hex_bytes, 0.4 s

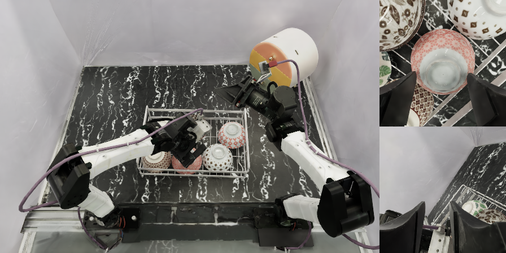R 88 627 520, -77 -11 63, 35 75 56, 36. L -26 849 404, 41 86 31, 60 0 -80, 71. Camera 960, -1 85 52, 100 2 0

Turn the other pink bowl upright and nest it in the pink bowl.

80080080080080080094E8008008008008008002CA
